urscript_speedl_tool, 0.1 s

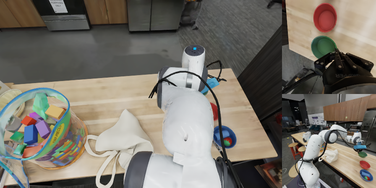R 264 715 463, 22 97 9, -88 24 -40, 3. Camera 826, 0 85 53, 100 0 0

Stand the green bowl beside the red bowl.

speedl(in_tool([-0.019, -0.020, 0.096, 0.00, 0.00, 0.00]), a=5)
rq_move(254)
